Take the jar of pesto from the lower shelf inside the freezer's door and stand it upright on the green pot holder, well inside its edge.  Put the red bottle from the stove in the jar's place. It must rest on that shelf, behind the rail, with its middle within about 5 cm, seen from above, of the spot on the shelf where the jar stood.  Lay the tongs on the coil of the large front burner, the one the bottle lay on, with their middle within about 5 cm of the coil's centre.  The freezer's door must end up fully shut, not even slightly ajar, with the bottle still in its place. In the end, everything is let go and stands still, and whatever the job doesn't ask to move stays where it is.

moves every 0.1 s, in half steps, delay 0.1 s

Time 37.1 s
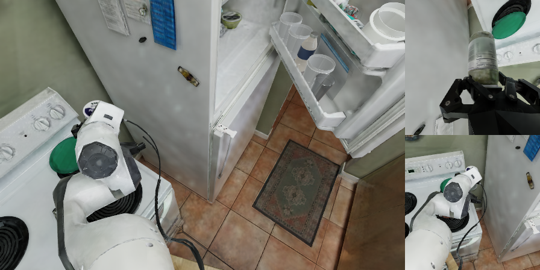C557 R413639359456554572413493451072e499584220

R385550498499476494490
R402546496499480494490
R399548497501480493490
R396552497501480493490
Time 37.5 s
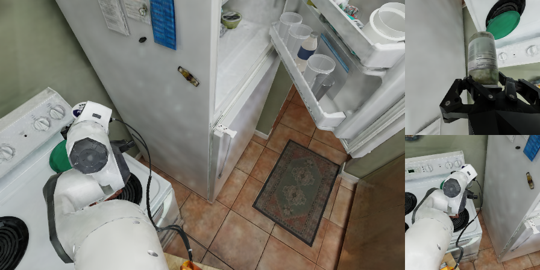C557 R402643360451554568416493445072e495585228

R387554495502480494490
R400550492502480494490
R395552491502480494490
R393556492501480493490
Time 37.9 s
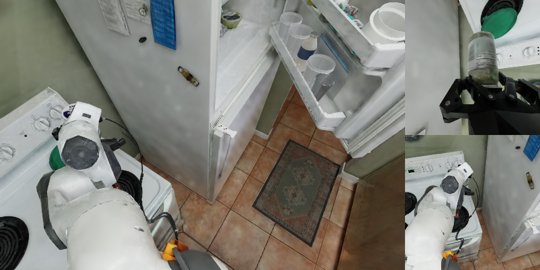C557 R391647361447554566419493441072e490587235

R384558490502480491490
R399552487504482493490
R398558488502484494490
R397562487502486494490
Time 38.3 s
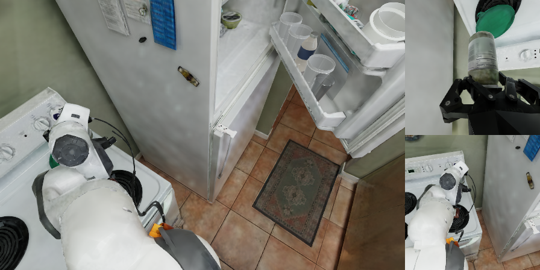C557 R380651363444554563423495436072e485590241

R390566489501486493490
R403558485501486496490
R401564485501486496490
R401568488502486494490
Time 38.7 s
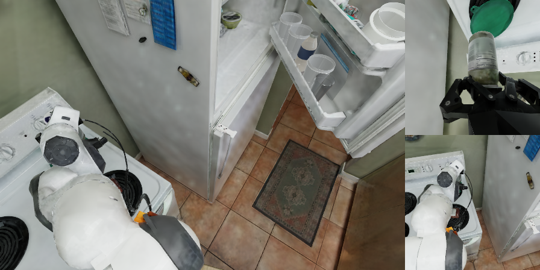C557 R369656363442554561425496433072e478594247

R394574487502486494490
R409564484501488496490
R409574484501488496490
R413582485501488496490
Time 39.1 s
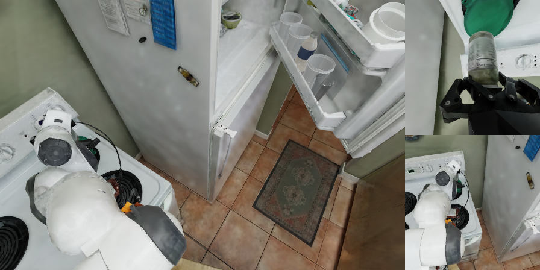C557 R359663365441554560428497431072e471599252

R413590485502488494490
R426600486501490496490
R440600484501492496490
R454594483501492496490
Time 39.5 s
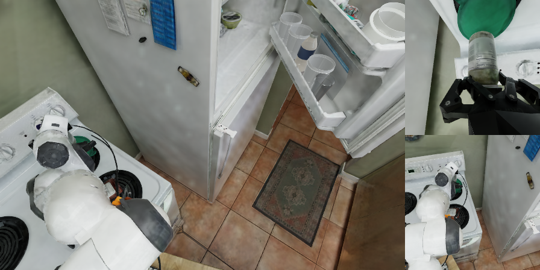C557 R351671366440554559429498429072e465605256

R464582481501492496490
R469570477500494497490
R472560474498494496490
R472554471498492496490
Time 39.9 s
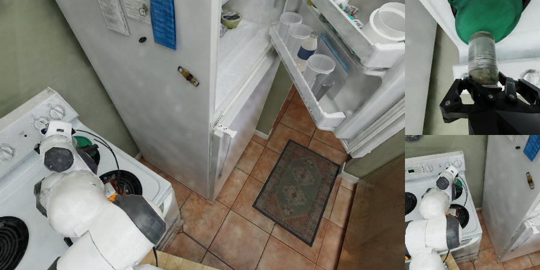C557 R349680368440554559429498429072e461610259

R473550470498492496490
R474548468500492497490
R474550468500492497490
R476552467498492496490
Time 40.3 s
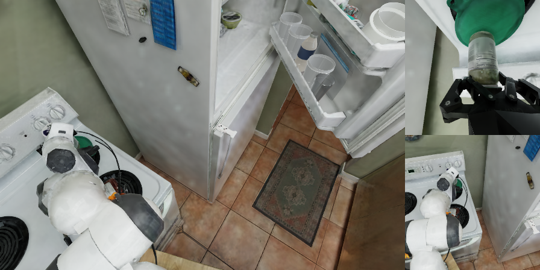C557 R349683368440554559429498429072e459611260

R476548467498492496490
R476540467498492496490
R476534467498492496490
R476532467498492496490
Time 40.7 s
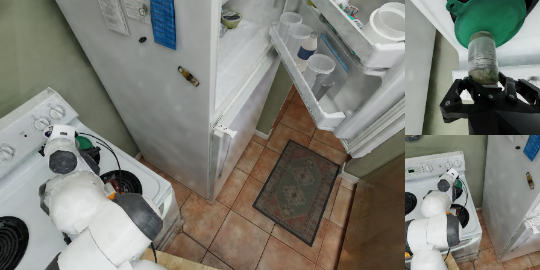C557 R349686368440554559429498429072e459612261

R477530465498492496490
R477532465498492496490
R480530468498494496490
R486522476
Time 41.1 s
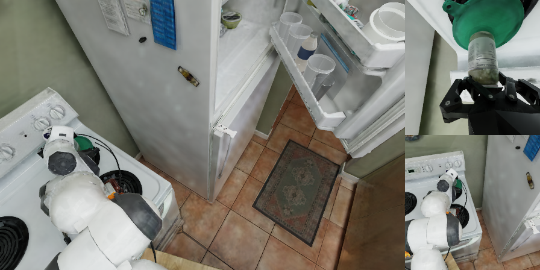C557 R347687366439555558431499428072e458613261

R495510488
R501508493
R502508494
R504508495
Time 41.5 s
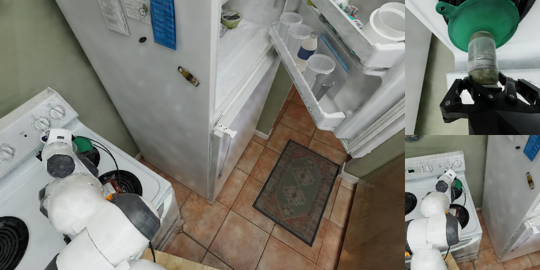C557 R345689365439555557432500427071e457613261

R504508495
R504508495
R504508495
R504508495
R504508495
R504508495
R504508495
R504508495
R504506495498500499515
R504506495498500499515
R504506495498500499515
